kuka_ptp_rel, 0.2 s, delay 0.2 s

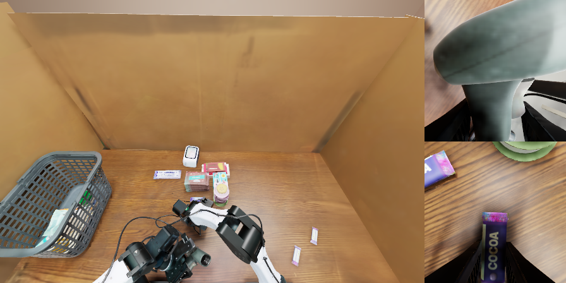R joints 54 123 81 -48 24 82, 290 29 16, 35 -21 -91, -49 -87 1, 25. L joints -42 43 29 -52 27 0, 71 77 118, -4 -57 -82, -73 -55 41, 49. Camera -45 -14 913, 71 0 -71, 1 -100 1

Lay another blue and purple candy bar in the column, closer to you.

R: PTP_REL {A1 0.07, A2 0.15, A3 0.09, A4 0.01, A5 0.07, A6 0.11}
R: GRIP(20.6)
L: GRIP(42.5)
